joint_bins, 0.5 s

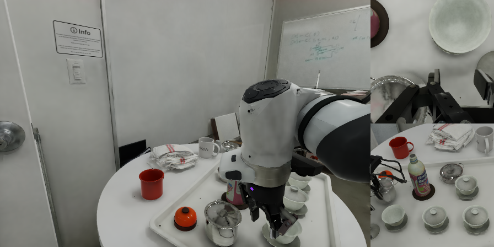R joints 32 38 -5 -116 -19 144 -24, 500 212 90, -3 -28 -96, -93 35 -8, 45. Camera 425 611 435, 61 -75 -26, -77 -64 2

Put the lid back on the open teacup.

114 128 142 98 143 181 132 138
